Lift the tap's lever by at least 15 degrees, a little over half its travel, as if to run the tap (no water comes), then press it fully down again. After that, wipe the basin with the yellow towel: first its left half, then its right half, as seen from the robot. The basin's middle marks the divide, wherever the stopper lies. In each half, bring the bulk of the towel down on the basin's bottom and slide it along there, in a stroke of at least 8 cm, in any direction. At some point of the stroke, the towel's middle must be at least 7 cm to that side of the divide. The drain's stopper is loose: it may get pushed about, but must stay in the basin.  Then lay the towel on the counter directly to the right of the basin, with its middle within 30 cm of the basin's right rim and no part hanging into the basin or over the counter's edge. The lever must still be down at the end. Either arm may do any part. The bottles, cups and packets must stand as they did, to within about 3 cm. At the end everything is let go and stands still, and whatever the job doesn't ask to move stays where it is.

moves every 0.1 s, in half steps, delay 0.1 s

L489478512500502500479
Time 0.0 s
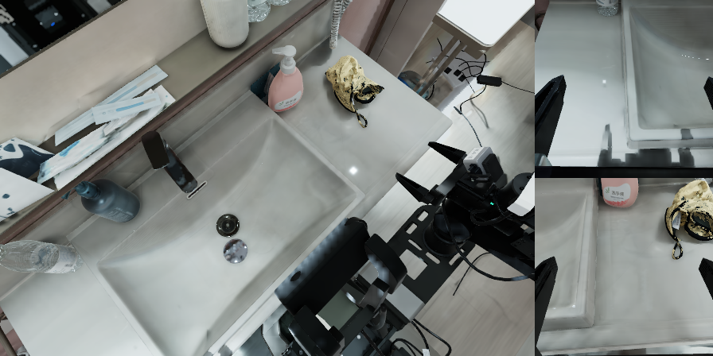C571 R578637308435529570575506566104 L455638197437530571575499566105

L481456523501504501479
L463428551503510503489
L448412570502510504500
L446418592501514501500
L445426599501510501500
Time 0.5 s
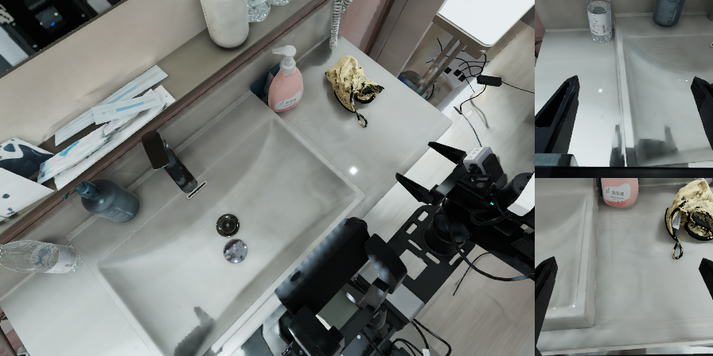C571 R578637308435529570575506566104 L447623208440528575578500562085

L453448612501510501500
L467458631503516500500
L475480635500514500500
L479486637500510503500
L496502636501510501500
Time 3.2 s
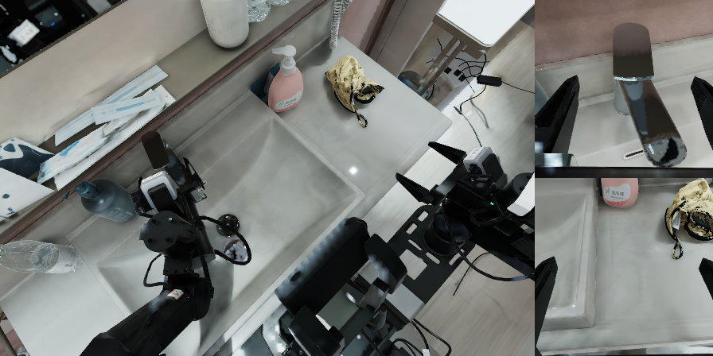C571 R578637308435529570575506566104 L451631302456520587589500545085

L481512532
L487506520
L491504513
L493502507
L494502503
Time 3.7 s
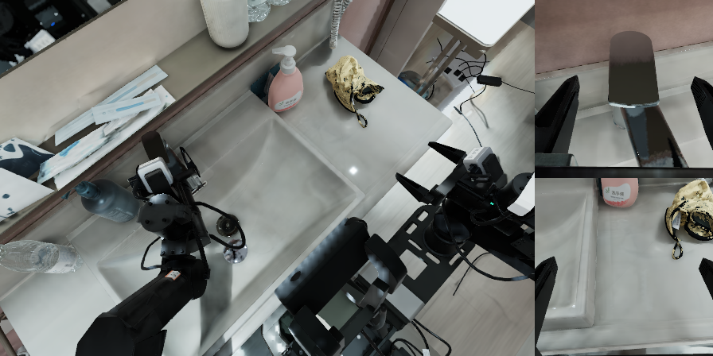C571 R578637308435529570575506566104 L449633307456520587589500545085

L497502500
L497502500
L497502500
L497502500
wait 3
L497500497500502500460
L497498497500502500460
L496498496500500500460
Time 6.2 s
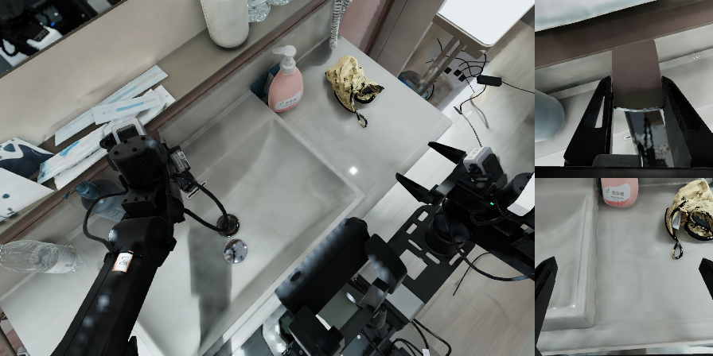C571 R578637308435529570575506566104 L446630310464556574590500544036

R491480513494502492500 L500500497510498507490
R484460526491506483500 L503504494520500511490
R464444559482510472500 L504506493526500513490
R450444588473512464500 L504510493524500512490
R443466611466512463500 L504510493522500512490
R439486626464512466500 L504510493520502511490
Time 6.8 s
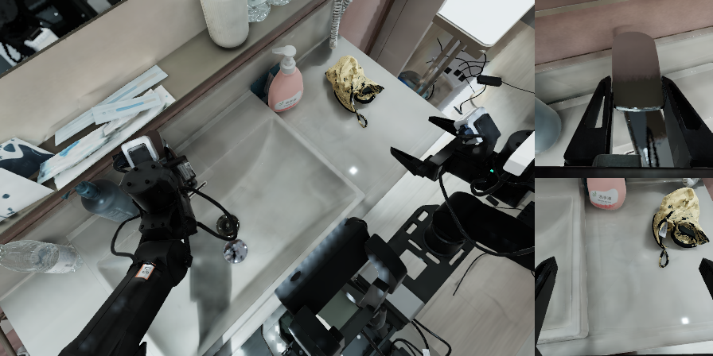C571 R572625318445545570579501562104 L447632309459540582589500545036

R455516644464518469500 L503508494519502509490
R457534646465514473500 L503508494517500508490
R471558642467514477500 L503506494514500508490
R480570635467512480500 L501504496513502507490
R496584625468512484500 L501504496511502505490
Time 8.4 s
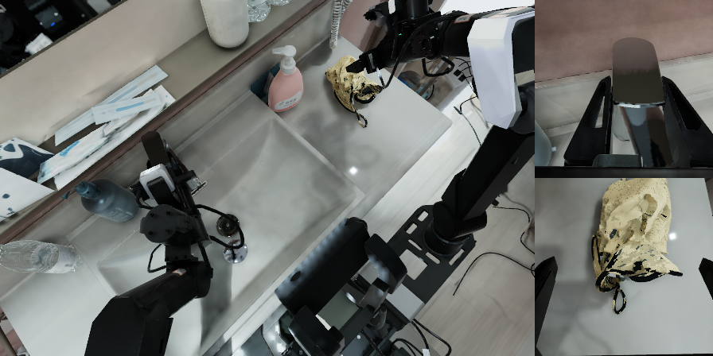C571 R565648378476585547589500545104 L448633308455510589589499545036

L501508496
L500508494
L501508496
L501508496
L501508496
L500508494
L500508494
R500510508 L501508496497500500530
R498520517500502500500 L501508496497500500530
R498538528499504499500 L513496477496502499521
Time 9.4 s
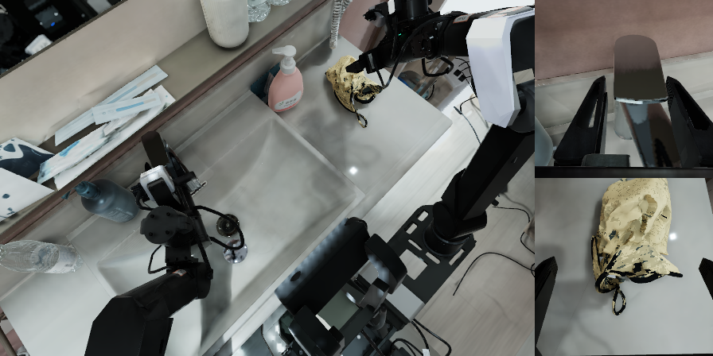C571 R565649379476585547589500545104 L448634307455510589589500545053

R496550537499506499500 L524484457493502496500
R496560537499506499500 L527468418488500492500
R494564536497506500500 L525462392484498491500
R495560526 L495464380487494493500
R495552520 L468472382490490493500
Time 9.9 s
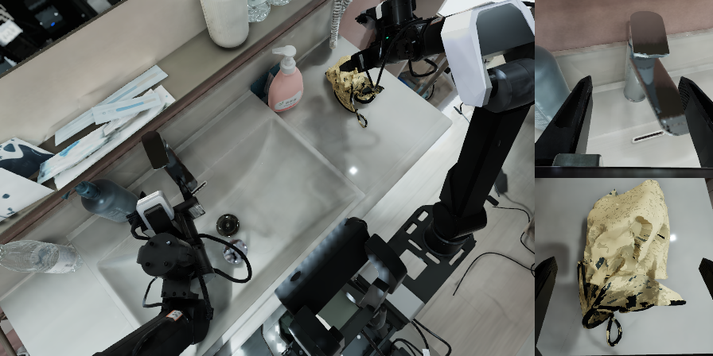C571 R564659387477584549591500542104 L451630289454521586588499547065

R496546513 L447480381489486495500
R496540510 L441478382490486496500
R496538507 L440478383491486495500
R496540504 L440478383491486495500
R497538503 L437478383491486495500
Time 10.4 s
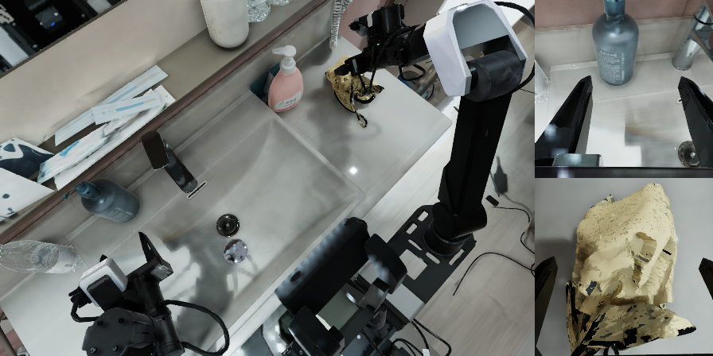C571 R563668391477584549591500541104 L439625260447532578583499556065

R499538501 L437476383491484495500
R497528500 L441476390493484496500
R499520499 L444476399494484497500
R499510499 L457480426496486499500
R499506499 L469482451497490500500
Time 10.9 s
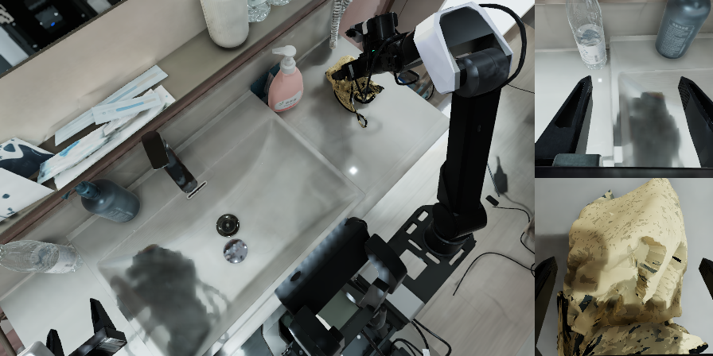C571 R563674392478585548591501541104 L424621232440542568575500566065

L485488481
L493492493
L499494501
L499494501
L500494503
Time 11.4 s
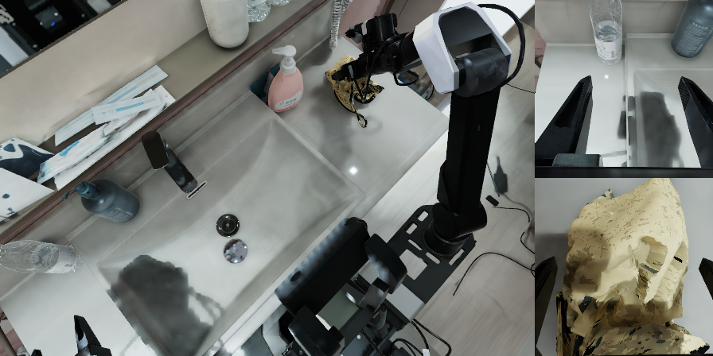C571 R562674392478585548591500541104 L423621230439543567574500567065

L500494503
L499494501
L499496501
hold
hold
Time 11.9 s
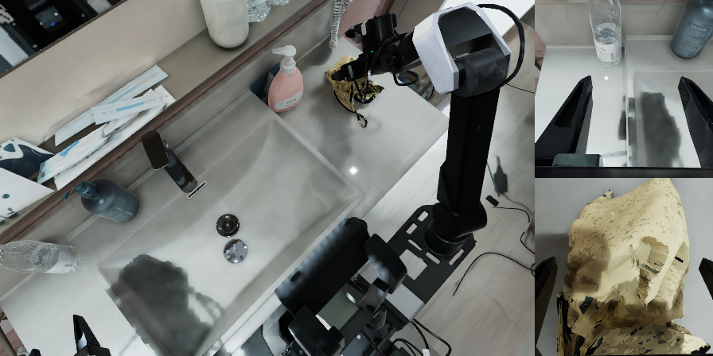C571 R562674392478585548591500541104 L423620230439542567574500567065

hold
R501500499500500500460
R501500499500500500460
R500498500500500500460
R500498500500500500460
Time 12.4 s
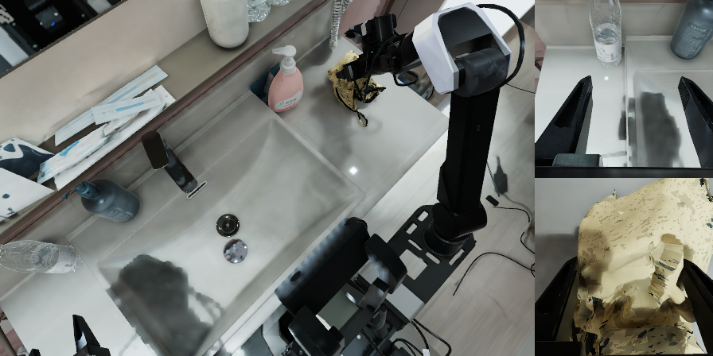C571 R562674392478585549591500541066 L423620230439542567574500567065

R500502497499500499460
R503510491496500499460
R501510493496500499460
R503510494496500499460
R503510494496500499460
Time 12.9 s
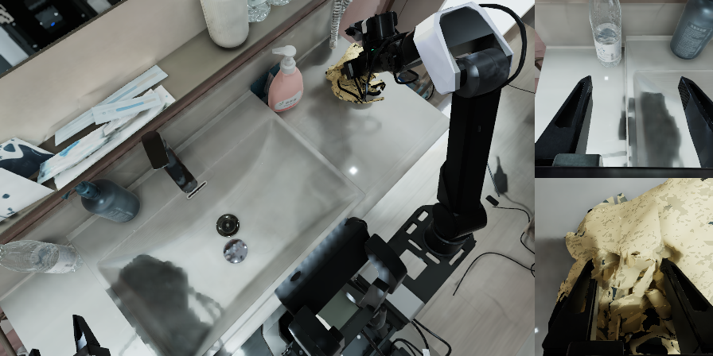C571 R562673393478584550591500541044 L423620230439542567574500567065

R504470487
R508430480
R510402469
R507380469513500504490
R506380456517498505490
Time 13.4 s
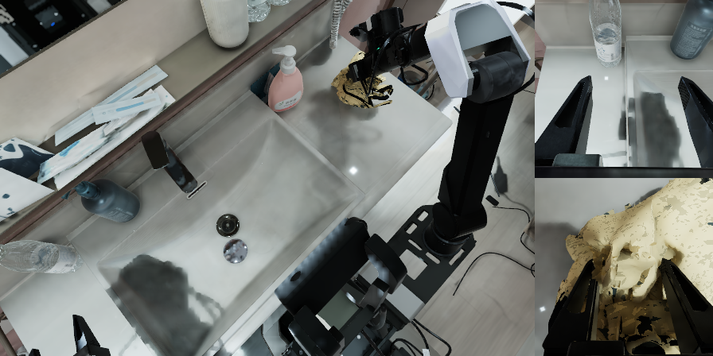C571 R565667385481589542592501540043 L423620230439542567574500567065

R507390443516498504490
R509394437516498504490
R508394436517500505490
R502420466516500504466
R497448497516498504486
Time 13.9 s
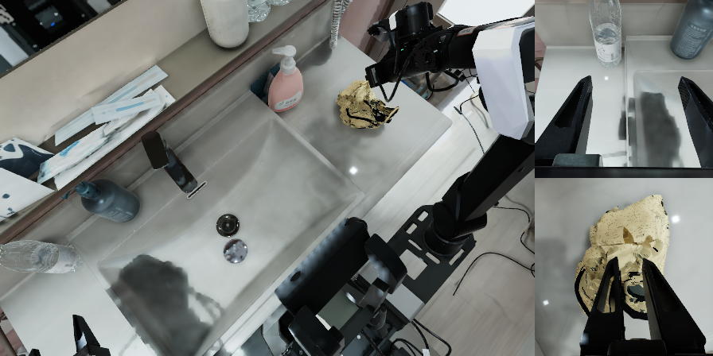C571 R568648367480588544592501540000 L423620230439542567574500567065

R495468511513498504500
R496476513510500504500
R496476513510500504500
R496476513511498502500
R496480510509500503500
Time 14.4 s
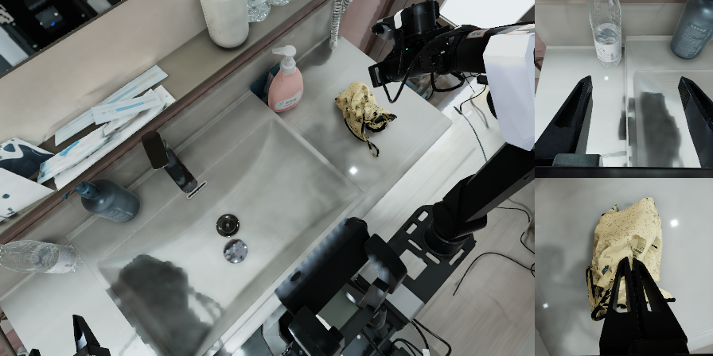C571 R568647368479586546591500541000 L423620230439542567574500567065

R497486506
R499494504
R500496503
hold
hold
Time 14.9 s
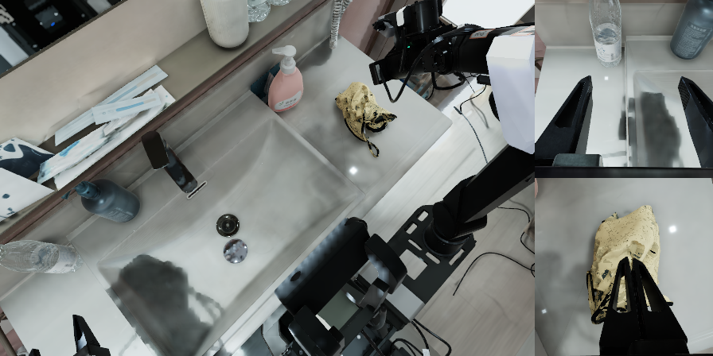C571 R567645368479585548591500541000 L423620230439542567574500567065

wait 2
R503502494500500500540
R505506489500500500540
R512510478499502499540
R516514471499502499540
R516514471500502500540
R516512471500502500540
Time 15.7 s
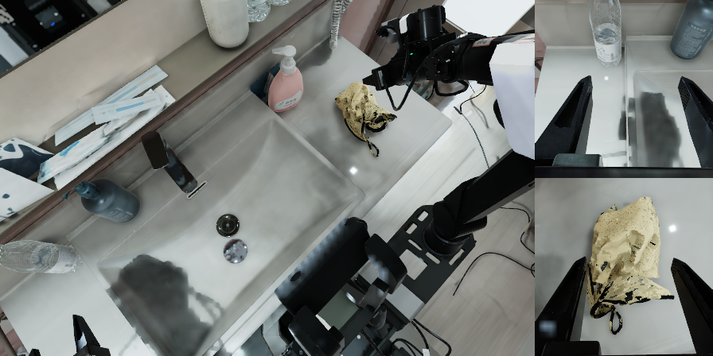C571 R570647364479585549592500540076 L423620230439542567574500567065

R512508478499502499529
R507506484500502500514
R504504493
R503504494
hold
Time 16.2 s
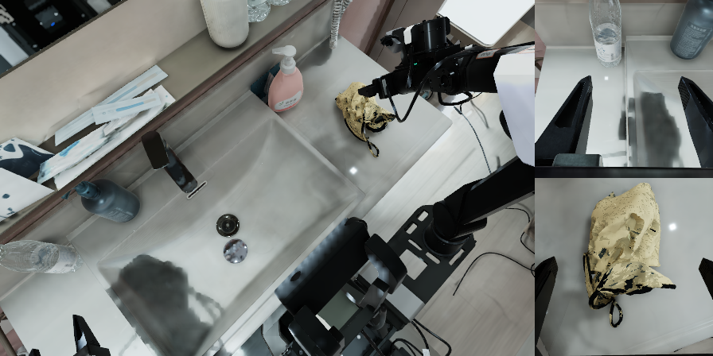C571 R571648361479585549592500539104 L423620230439542567574500567065

hold
R497522506
R495544514
R492580520496498499500
R489606523491498497500
R493604516491498497500
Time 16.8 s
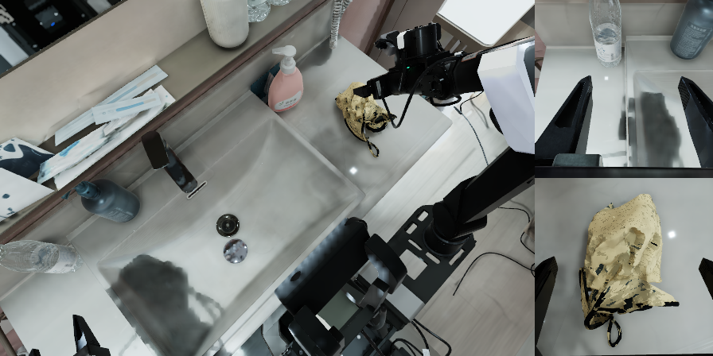C571 R570655366478583552592500539104 L423620230439542567574500567065

R496590507491500497500
R499574504493500496500
R496564504494500497500
R499550501
R500538497
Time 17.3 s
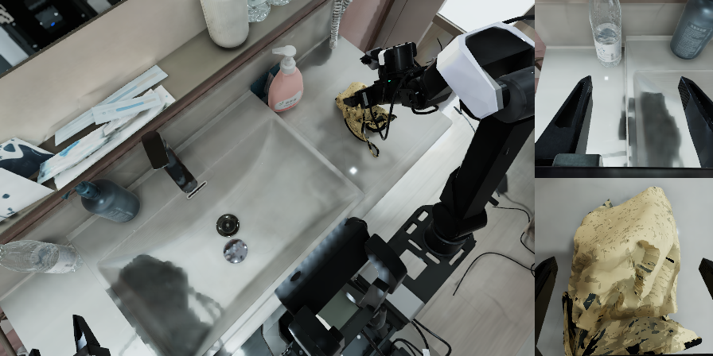C571 R568672369479584550592500539104 L423620230439542567574500567065

R500522497
R500514494
R500508494
R501506496
R500506497
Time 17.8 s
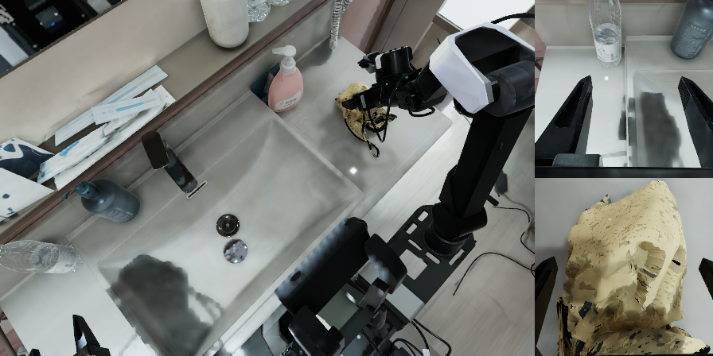C571 R568674369479584549592500539104 L423620230439542567574500567065

R500506497
R500506497
hold
hold
hold
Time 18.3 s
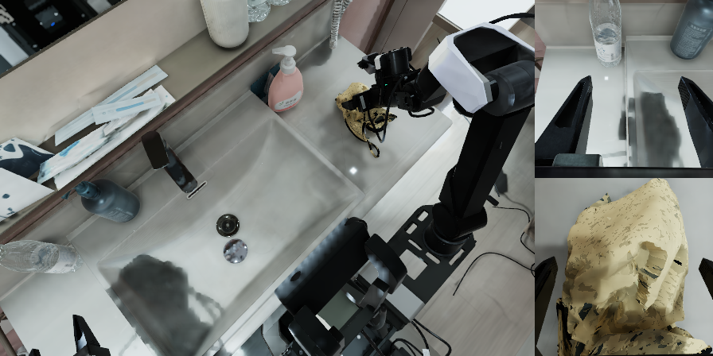C571 R568675369479585549592500539104 L423620230439542567574500567065

hold
hold
hold
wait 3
R500500500500500500460
R500500500500500500460
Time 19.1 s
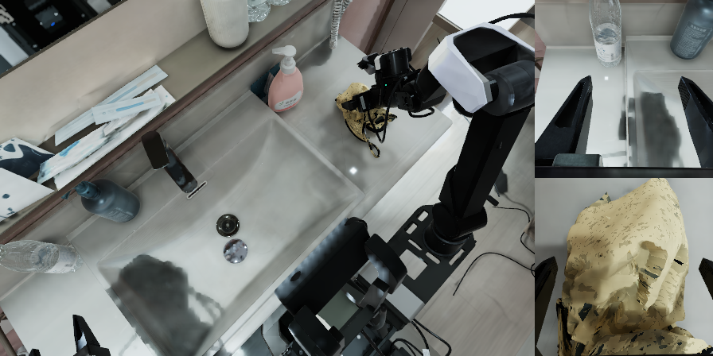C571 R568675369479585549592500539090 L423620230439542567574500567065

R500500500500500500460
R500500500500500500460
R500502497499500499460
R501508490496498499460
R501510490494498500460
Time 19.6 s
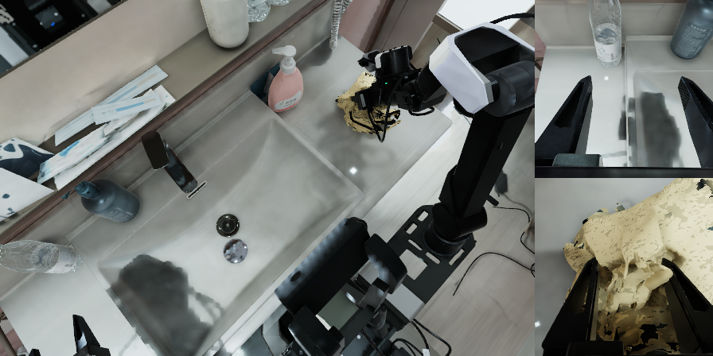C571 R568673371479583551592499539044 L423620230439542567574500567065

R503508491494500500460
R503508491496500499460
R501508493
R501508493
R503506494
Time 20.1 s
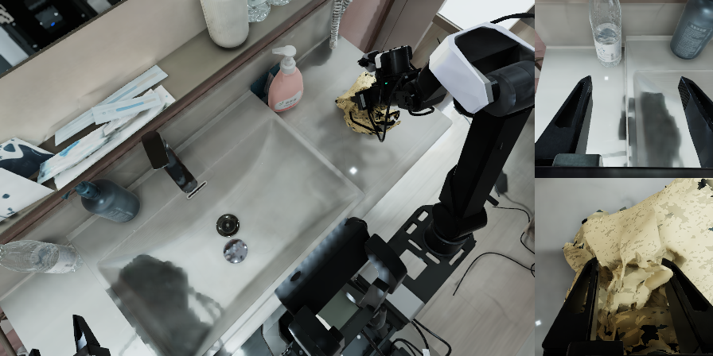C571 R568674370479584550592500539044 L423620230439542567574500567065

R503506494
R503506494
R503506494
R501506496
R501506496
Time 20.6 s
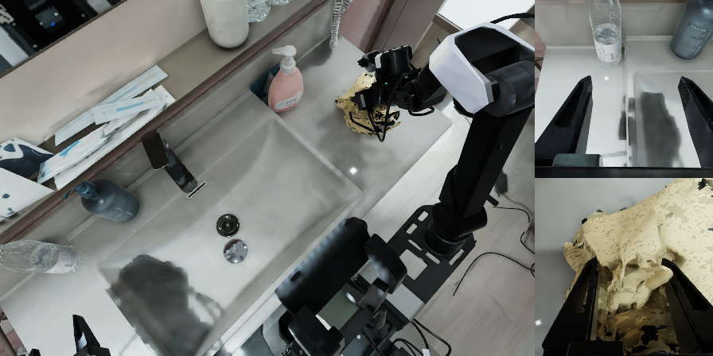C571 R568674370479584550592500539044 L423620230439542567574500567065

R503506494
R501506496
R501506496
R501506496
R503506494
R501462490
R498418484
R481384485
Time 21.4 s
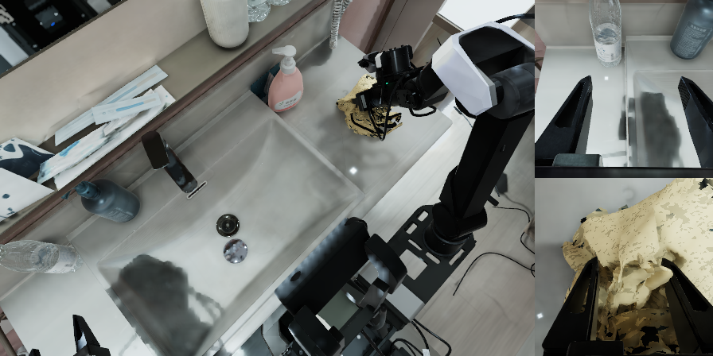C571 R569673366481588544592500539044 L423620230439542567574500567065

R459356503519498506490
R442352500523498508490
R435358494523498508490
R452396504522496509490
R472434518520498511490
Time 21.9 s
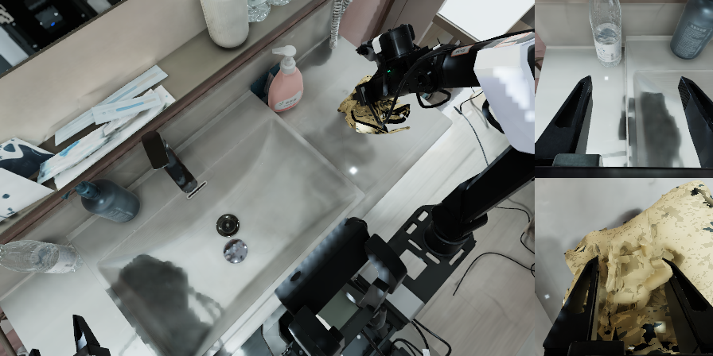C571 R562652358483589542592500539043 L423620230439542567574500567065

R489460523516502507490
R491468522513500507490
R491468522513500507490
R491468522514502508490
R493474516511500505490
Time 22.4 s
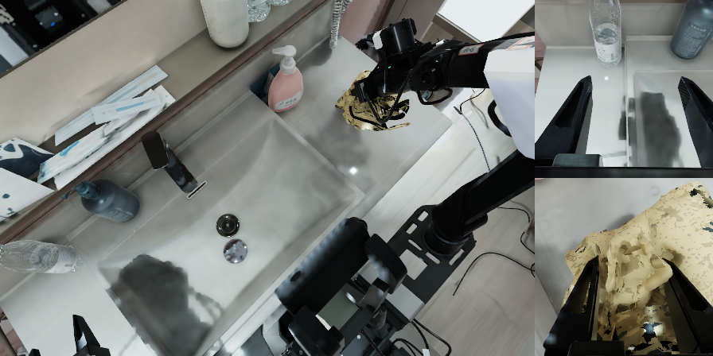C571 R560648359481587544592500540043 L423620230439542567574500567065

R497484509506500503490
R499490507
R499496504
hold
hold
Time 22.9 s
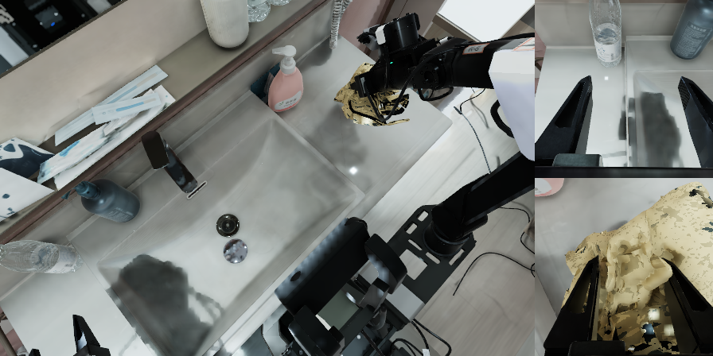C571 R559646360479585548592500539042 L423620230439542567574500567065

hold
R484500476501494501490
R467500453500490503490
R439498416497482506490
R420494392497476509490
R411492378498472511490
R411492378499470510490
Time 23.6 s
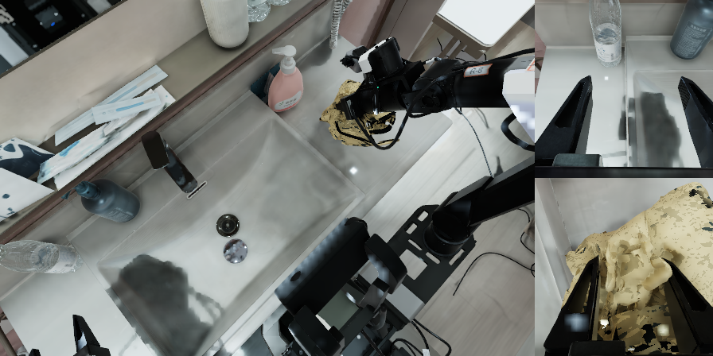C571 R547646344471585544587504549042 L423620230439542567574500567065

R411496378499470510490
R410500377496470510490
R407508377495470509490
R406514381496470507490
R401524383497470506490
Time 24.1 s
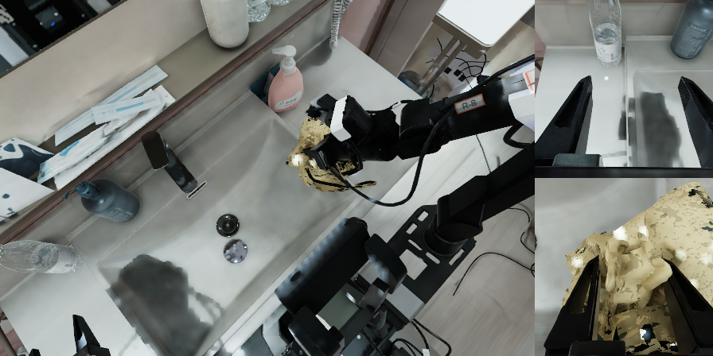C571 R523645313453581534572513569042 L423620230439542567574500567065

R399530386497472506490
R397538390496472504490
R397542393497472503490
R397544393497472503490
R399546391499472504490
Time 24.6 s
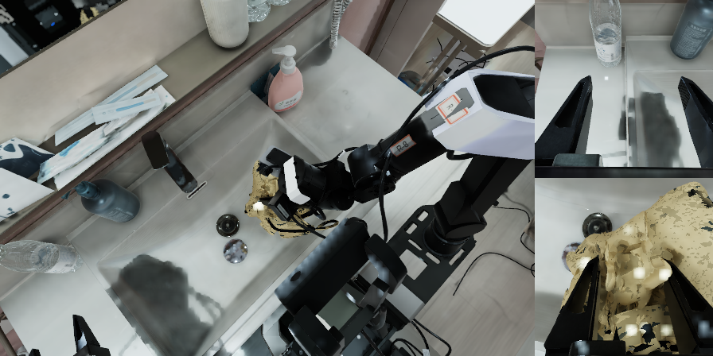C571 R501649290441578522555519581042 L423620230439542567574500567065

R399548391499474504490
R397550390497474503490
R393558397499472504490
R392564404499472504490
R391574414499474504490
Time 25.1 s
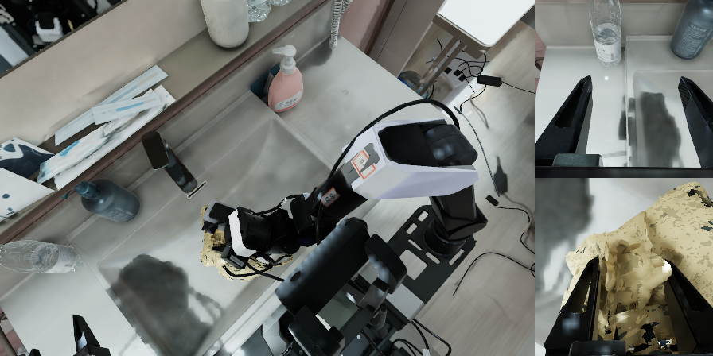C571 R475656267432573506534524591042 L423620230439542567574500567065

R388580420499476504490
R402588432499478501490
R416594440500480500490
R449588461500490497490
R474580475
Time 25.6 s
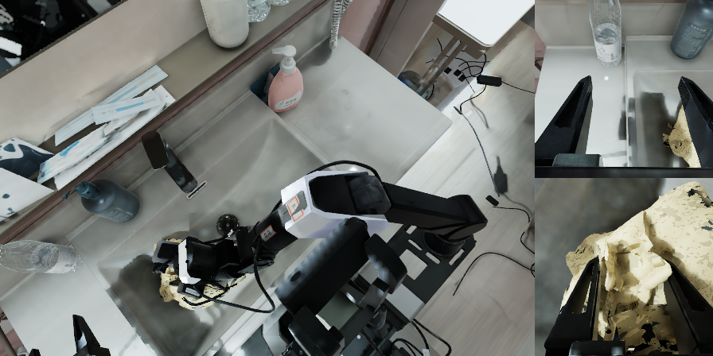C571 R450670251428569492516527595042 L423620230439542567574500567065

R492558485
R497546486
R511552485503496491490
R515554484501496490490
R519556482502494489490
